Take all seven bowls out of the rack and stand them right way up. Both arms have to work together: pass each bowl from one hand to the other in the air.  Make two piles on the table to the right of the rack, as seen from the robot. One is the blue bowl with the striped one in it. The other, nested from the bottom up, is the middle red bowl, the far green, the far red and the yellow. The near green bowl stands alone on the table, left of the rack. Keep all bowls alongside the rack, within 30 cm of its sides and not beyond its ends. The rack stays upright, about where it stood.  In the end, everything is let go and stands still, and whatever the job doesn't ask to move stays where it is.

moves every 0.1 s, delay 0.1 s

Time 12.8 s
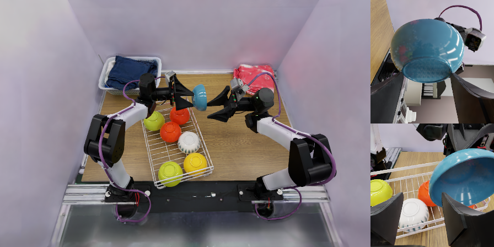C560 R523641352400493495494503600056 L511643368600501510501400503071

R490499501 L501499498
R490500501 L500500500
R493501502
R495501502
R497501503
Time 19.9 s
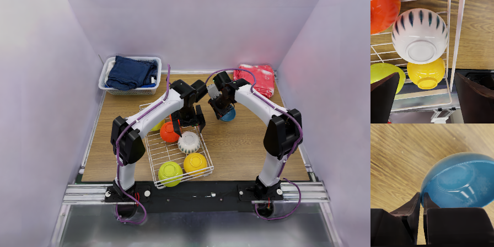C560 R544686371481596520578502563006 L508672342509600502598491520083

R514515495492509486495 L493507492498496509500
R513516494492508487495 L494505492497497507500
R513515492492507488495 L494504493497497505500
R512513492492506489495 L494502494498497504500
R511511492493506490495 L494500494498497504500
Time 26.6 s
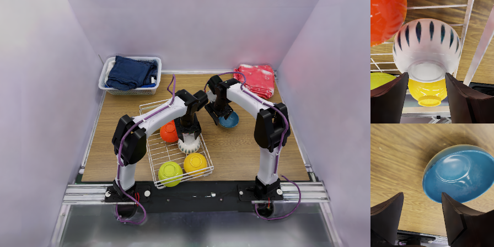C560 R548693370499599511584495554056 L507684340502600501597498524055

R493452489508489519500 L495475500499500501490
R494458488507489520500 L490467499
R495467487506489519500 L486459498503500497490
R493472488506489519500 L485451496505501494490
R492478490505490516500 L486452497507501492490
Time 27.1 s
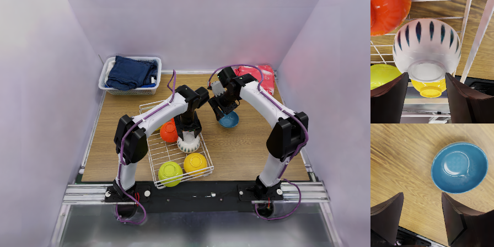C560 R546678368479596519578505562056 L506679340500600499597500524055

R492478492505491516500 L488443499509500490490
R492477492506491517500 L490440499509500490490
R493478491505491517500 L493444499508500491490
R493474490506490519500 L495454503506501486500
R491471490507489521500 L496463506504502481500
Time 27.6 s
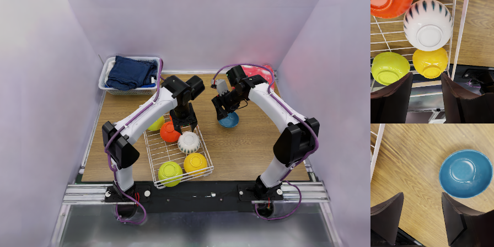C560 R545673366461590519571516569056 L504662339509599508597490523043

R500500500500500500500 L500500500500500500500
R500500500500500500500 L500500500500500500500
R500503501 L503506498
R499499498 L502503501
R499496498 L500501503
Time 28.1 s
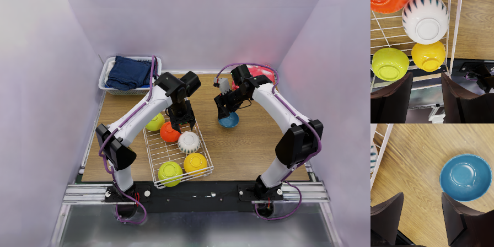C560 R545671367454587519567520571056 L503657338515599508596484522043

R499496498 L500501503
R499496498 L502513504499499503527
R499496498 L505525505497499505527
R499497498 L507534506496499507519
R499496498 L507538507496498507500
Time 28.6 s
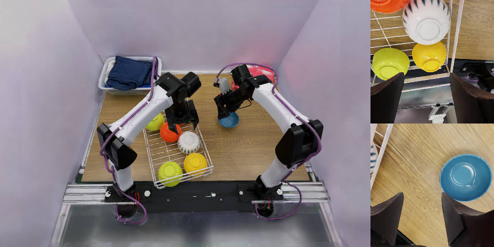C560 R545671367454587519567520571056 L503659338513599506596486523069

R499497498 L508534507498498506500
R500497498 L508522506500499503500
R500497498 L508517506501499502500
R500497498 L506517506501499502500
R500498499 L505518506500499503500
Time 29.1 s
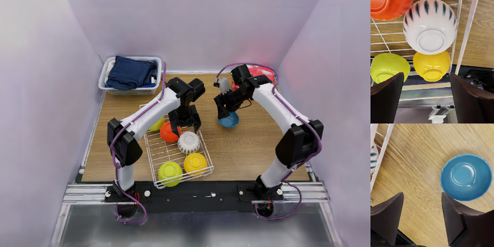C560 R545670367454587520568520571056 L504667339507600502597493524070

L505519505500499504500
L505517505500499503500
L505515504
L504514504500499502500
L504515503
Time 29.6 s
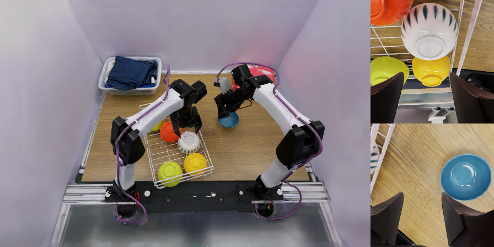C560 R545670366454586520567520571056 L505671340504600500597496524070

L504514503
L503512503
L502509503
L502508503
L502508502
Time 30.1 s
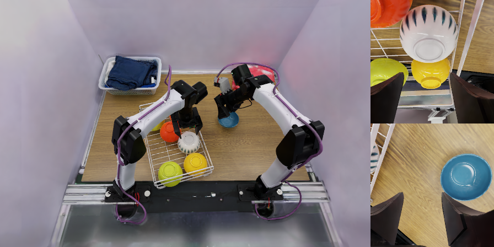C560 R545670366454586520567520571056 L506673340504600500597497524070

L502508502
L501508502
L501506502
L501503502
hold
hold
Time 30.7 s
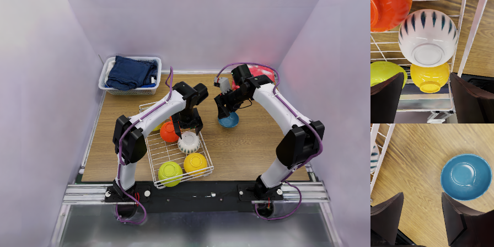C560 R545670366454586520567520571056 L506675341502600500597498525070

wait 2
L504506502502501500500
L507513504503501499500
L509515505503501498500
L506516504502500499500
L504513504
L501513501501500500500
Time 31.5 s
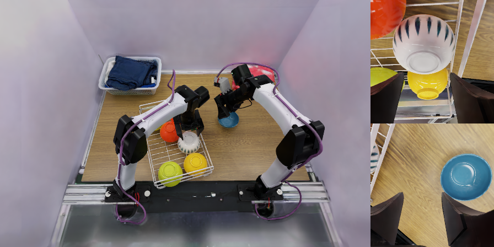C560 R545670366454586520567520571056 L508680341503600502597497524070

L500512500
L500507500
L499505499500500501500
L498504498
L496505497498500502500
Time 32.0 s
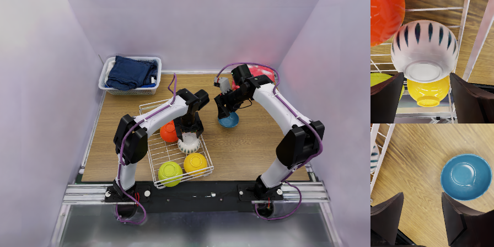C560 R545670366454586520567520571056 L508684341501600502597498524070

L496505497
L497502498
L498501498
L497501498
L498501498
L497501498
L498501498
L498501499
L498501499
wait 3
L498501499500500500473
L497502499500500500473
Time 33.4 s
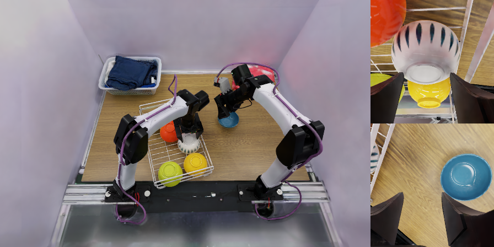C560 R545670366454586520567520571056 L507685340500600501597499524067

L500500500
L500500500500500500508
L500500499500500500508
L500500500500500500507
hold
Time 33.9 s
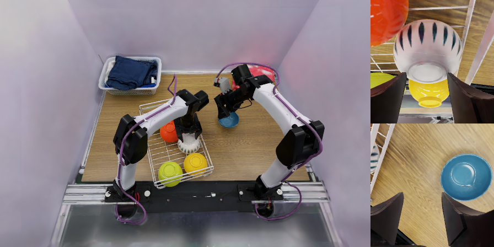C560 R545670366454586520567520571056 L507684340500600501597499524062

hold
hold
L501500501500500500480
L501500501500500500480
L501500501500500500485
L501501501500500500488
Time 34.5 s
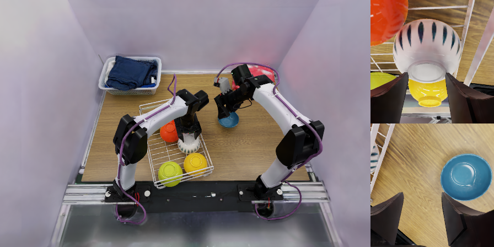C560 R545670366454586520567520571056 L507684340501600501597499524056

L501501501500500500488
L501501501500500500488
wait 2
L501498501
L500494501
L500491501
L500488501
L498482498
L495476496
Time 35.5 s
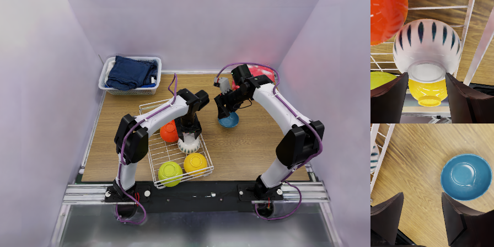C560 R545670366454586520567520571056 L507684340500600500597500524056

L493470494
L492465494
L490456492504500496490
L489448490506500494490
L489436490508501491490
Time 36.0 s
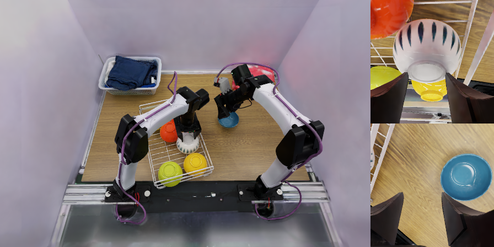C560 R545670366454586520567520571056 L505681339498600499597503524056

L490425490509501489490
L491424492510501488490
L494432496509501483490
L494441499507502478490
L496449505506503473490
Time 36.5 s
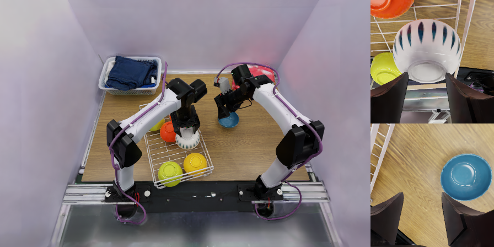C560 R545670366454586520567520571056 L504665339506600506597493524056

L501452509507504469490
L506457510508506467490
L512461510509507465490
R498494497502497506500 L516463513510508464490
R497488495503495511500 L517462515511508463490
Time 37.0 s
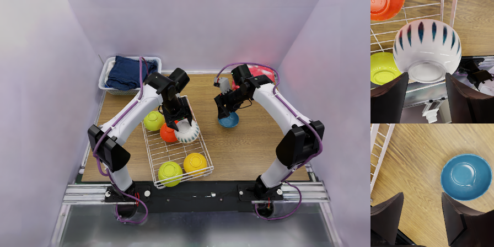C560 R545670366454586520567520571056 L501657342527596506592472526056

R496481492505492517500 L519460517513508462490
R496470493509490522500 L519458517514508461490
R494461493513488525500 L520456517515509460490
R491458492514487527500 L520454517515509460490
R488459491515485527500 L520452518516509459490
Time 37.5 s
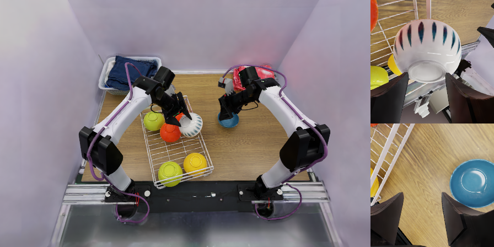C560 R544667363437576516557532576056 L503657350557582508578443526056

R488462491514485528500 L519452517517509459490
R488462490514485528500 L518450516518509459490
R489461490515486528500 L517447516518509459490
R488460489516486528500 L517443516518508459490
R488459488516486528500 L515442515519509459490
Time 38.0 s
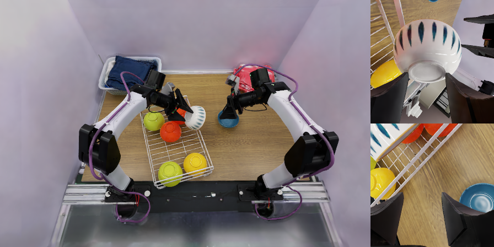C560 R541658360416552512537539585056 L507658358580559511556420522056

R488459488517486528500 L513444514518509460490
R489459488517486528500 L512446513518509461490
R488461487518487527500 L510448510518509465490
R488461488519487527500 L507453508517509469490
R487463489520489525500 L504455505517509473490
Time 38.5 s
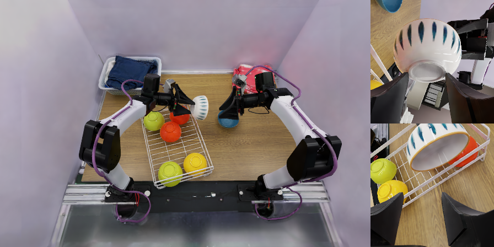C560 R537650356403524505514536592056 L511654366595527515525405518056

R486464491521491523500 L502456503517509475490
R483467494523493519500 L499458498516508480490
R480468496525495517500 L498461493515507486490
R475472493525496515500 L496463489515506490490
R471474490524497514500 L495466489514505492490
